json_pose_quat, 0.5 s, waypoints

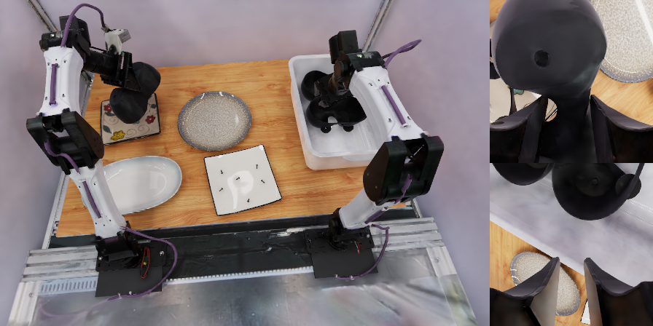R 381 -289 207, 49 -18 -86, -85 -30 -42, 28. L 488 287 199, 41 -51 -76, -51 -82 27, 41. Camera -166 -18 847, 47 -3 -88, -8 -100 -1
{"right": {"position": [0.381, -0.289, 0.207], "rotation": [0.081, -0.766, 0.584, -0.256], "gripper": 0.028}, "left": {"position": [0.488, 0.287, 0.199], "rotation": [0.213, 0.912, -0.214, 0.276], "gripper": 0.041}}

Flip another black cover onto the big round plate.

{"right": {"position": [0.364, -0.345, 0.177], "rotation": [-0.074, -0.705, 0.656, -0.259]}, "left": {"position": [0.499, 0.339, 0.145], "rotation": [0.092, 0.920, -0.290, 0.245], "gripper": 0.000}}
